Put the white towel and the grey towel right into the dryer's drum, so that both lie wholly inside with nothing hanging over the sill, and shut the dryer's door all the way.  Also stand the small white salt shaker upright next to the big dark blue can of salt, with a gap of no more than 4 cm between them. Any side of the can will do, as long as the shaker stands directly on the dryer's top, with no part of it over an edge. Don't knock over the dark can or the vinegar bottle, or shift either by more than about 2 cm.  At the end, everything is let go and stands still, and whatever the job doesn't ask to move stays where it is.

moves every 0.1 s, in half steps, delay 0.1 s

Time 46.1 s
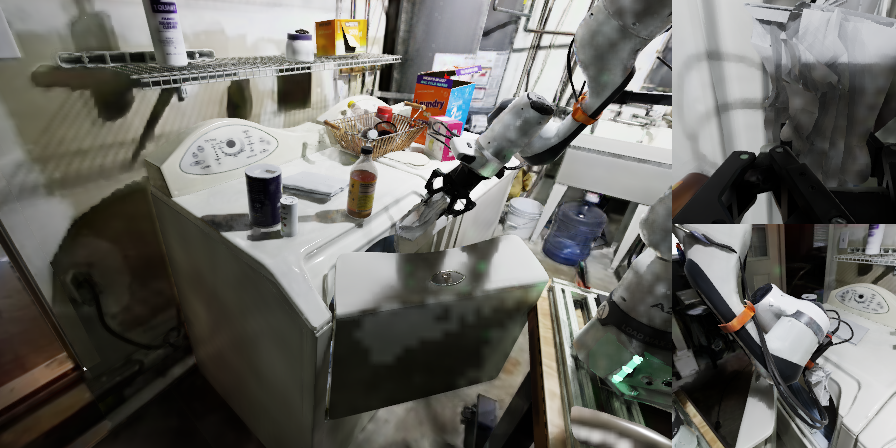C532 R570611444460589522568545442045e636481383

R490610497478486490490
R494614492480488490490
R498614491482490491490
R499612489483492493490
R499612489485492494490
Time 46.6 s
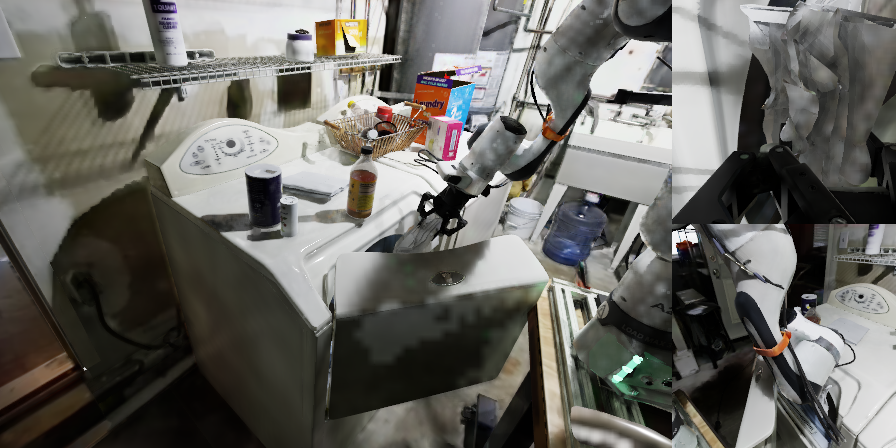C532 R570629443464593510572534440045e630490399

R498614491489494495490
R495612495490496497490
R491614495492496498490
R488616497494496498490
R487614496496496499490
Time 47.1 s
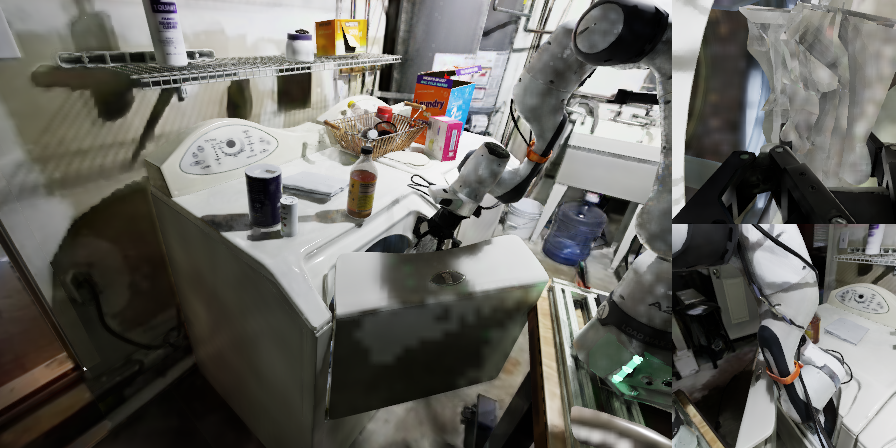C532 R571647442466594504574529439045e628501412

R475612493495494503490
R463610490495492505490
R457606490496490505490
R449606488495490509490
R442606486495492511490
